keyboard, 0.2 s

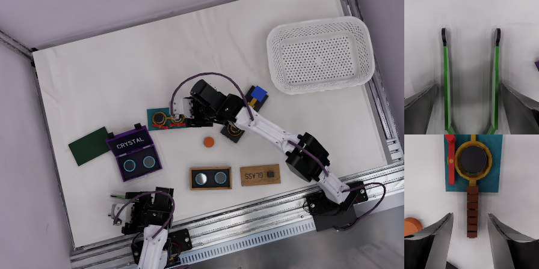R -18 1273 179, -59 80 -4, -10 -2 99, 37. L -238 1301 -138, -81 59 8, 9 -2 100, 80. Camera 1322, 0 100 9, 100 0 0

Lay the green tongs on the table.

R> f4 L> r8 w8 i5 l1
